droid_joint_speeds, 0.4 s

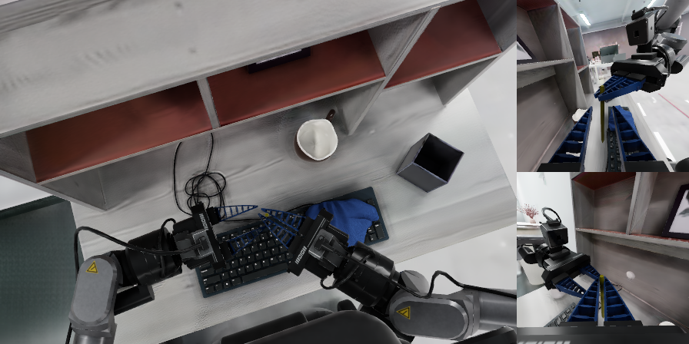R joints 5 -65 55 -136 93 29 22, 287 -61 274, 75 65 -9, 66 -75 9, 7. L joints -10 27 -21 -98 -64 -61 10, 290 -41 249, 7 -100 0, -99 -7 -13, 35. Camera 200 -18 1065, 21 -7 -98, -30 -95 0

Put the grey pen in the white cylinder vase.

[0.00, 0.00, 0.00, 0.00, 0.00, 0.00, 0.00, 1.00, -0.03, -0.02, -0.03, -0.01, -0.05, 0.05, -0.02, 0.65]
